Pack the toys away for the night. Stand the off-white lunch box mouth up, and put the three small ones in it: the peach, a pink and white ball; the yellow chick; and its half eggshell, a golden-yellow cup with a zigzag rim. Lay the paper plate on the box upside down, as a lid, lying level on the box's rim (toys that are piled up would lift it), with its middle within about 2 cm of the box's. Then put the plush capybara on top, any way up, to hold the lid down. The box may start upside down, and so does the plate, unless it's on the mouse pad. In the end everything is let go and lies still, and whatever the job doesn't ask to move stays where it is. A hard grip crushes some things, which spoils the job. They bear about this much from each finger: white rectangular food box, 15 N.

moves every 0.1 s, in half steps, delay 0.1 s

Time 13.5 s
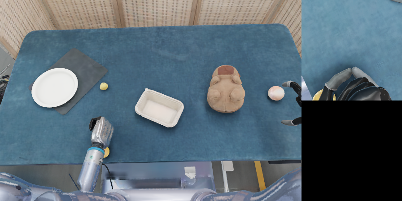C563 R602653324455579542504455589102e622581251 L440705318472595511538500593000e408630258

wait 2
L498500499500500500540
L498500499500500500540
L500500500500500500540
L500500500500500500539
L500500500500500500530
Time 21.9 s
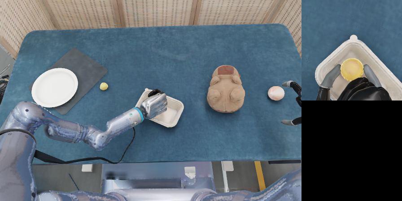C563 R602653324455579542504455589102e622581251 L496700348489596527593500538043e424615295

L499518502502500501515
L499504502502500501515
L500498503502500501514
hold
hold
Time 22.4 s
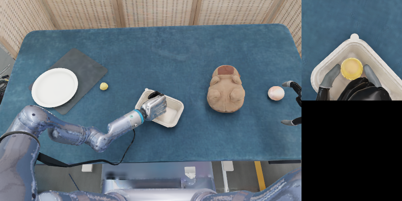C563 R602653324455579542504455589102e622581251 L495702349488595528592501538046e425617295

hold
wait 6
L500472500
L500446500
L482428508497492495500
L463426515492484493500
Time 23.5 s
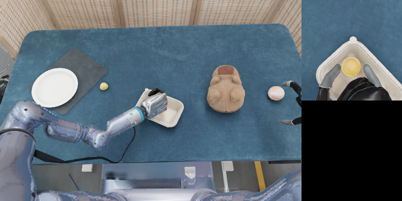C563 R602653324455579542504455589102e622581251 L495693349488595528592500539046e421613296

L421454532489468491507
L392484544488456487507
L374502550485450487509
L377502549485450487507
L377502549488450487508
